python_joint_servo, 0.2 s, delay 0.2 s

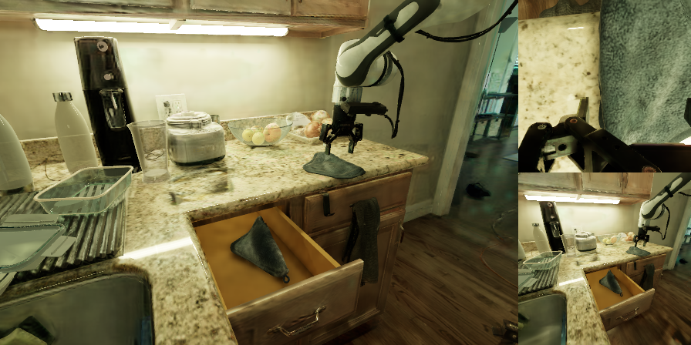R joints -3 26 3 -103 4 129 13, 650 11 47, 0 7 -100, 28 96 7, 88. Camera 104 699 314, 78 -51 -36, -56 -83 -3
arm.servo_j([-0.057, 0.447, 0.056, -1.801, 0.076, 2.248, 0.220])
arm.gripper.move(0.088)

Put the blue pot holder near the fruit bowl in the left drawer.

arm.servo_j([-0.053, 0.514, 0.059, -1.811, 0.072, 2.342, 0.204])
arm.gripper.move(0.087)
